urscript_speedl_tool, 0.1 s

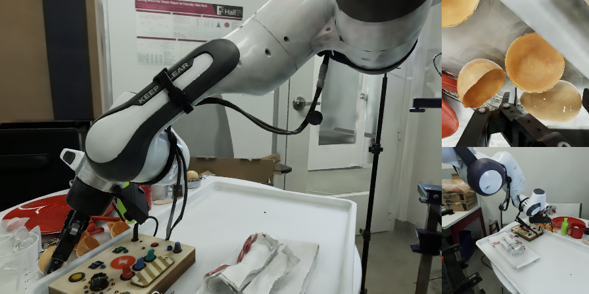R -304 309 498, -47 87 -14, 29 0 -96, 77. Camera 328, 0 18 98, 100 -1 0

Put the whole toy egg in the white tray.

speedl(in_tool([0.000, 0.000, 0.000, 0.00, 0.00, 0.00]), a=5)
rq_move(33)
